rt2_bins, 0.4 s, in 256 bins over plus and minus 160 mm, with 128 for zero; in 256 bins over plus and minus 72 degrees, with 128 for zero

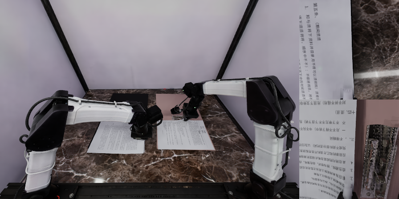R 365 -221 38, 0 17 -99, 100 -1 0, 8. L 242 40 37, 22 -2 -98, -4 -100 2, 8. Camera -87 1 582, 76 0 -64, 0 -100 -1

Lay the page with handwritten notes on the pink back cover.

0 128 128 128 128 128 128 255 128 128 128 128 128 128 255
